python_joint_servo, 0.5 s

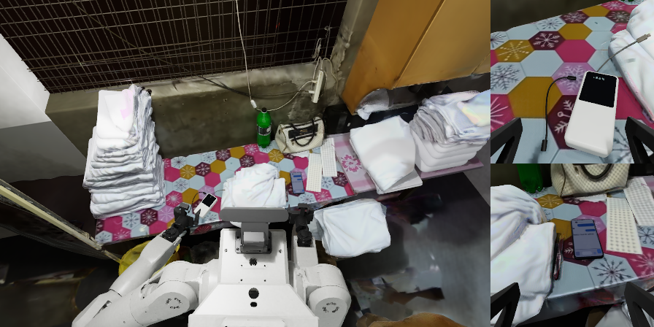R joints 30 -3 -2 125 -4 -26 0, 453 -240 147, 93 0 -36, -1 -100 -1, 89. L joints -34 55 -5 -118 44 7 -9, 444 323 117, 87 -26 -43, -29 -96 -3, 89. Camera -117 7 1425, 55 2 -84, 2 -100 -1
right.servo_j([0.526, -0.045, -0.041, 2.176, -0.070, -0.450, -0.006])
right.gripper.move(0.089)
left.servo_j([-0.587, 0.953, -0.091, -2.057, 0.767, 0.118, -0.164])
left.gripper.move(0.089)

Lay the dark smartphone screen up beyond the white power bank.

right.servo_j([0.529, -0.044, -0.039, 2.174, -0.069, -0.445, -0.007])
left.servo_j([-0.618, 0.946, -0.085, -2.089, 0.775, 0.130, -0.183])
left.gripper.move(0.090)
